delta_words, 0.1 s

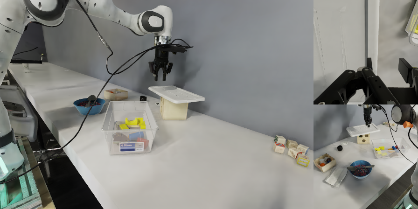R 26 135 848, 0 100 0, -89 -1 -45, 46. Camera 367, 2 32 95, 100 -6 0

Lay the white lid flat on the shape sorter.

done
